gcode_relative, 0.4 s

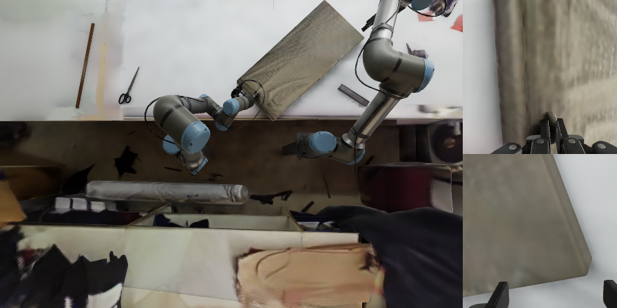R 649 -692 118, -18 39 -91, 31 -85 -42, 87. L 292 -72 68, 42 -47 -77, 51 -58 63, 10. Camera -101 -12 1283, 4 8 -100, 0 -100 -8

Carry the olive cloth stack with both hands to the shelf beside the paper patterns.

T1 G91 G1 X7.5 Y21.6 Z0.0 A3.5 B1.3 C1.3 S87.6
T2 G91 G1 X9.1 Y22.3 Z-0.2 A0.7 B0.8 C-2.8 S0.3
